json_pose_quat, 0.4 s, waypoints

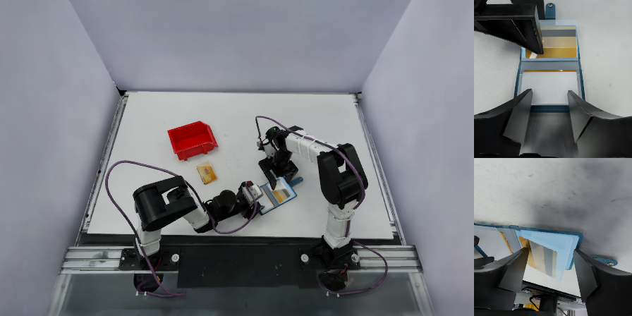R 279 -158 19, -7 9 -99, 48 -87 -11, 65. L 203 -72 23, 46 -84 -30, -88 -48 0, 50. Camera -164 9 946, 51 0 -86, 0 -100 0
{"right": {"position": [0.279, -0.158, 0.019], "rotation": [0.050, -0.967, -0.250, 0.021], "gripper": 0.065}, "left": {"position": [0.203, -0.072, 0.023], "rotation": [0.301, 0.695, -0.412, 0.507], "gripper": 0.050}}

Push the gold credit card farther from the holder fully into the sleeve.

{"right": {"position": [0.280, -0.156, 0.046], "rotation": [0.053, -0.967, -0.249, 0.024], "gripper": 0.064}, "left": {"position": [0.201, -0.068, 0.011], "rotation": [0.291, 0.706, -0.419, 0.491]}}
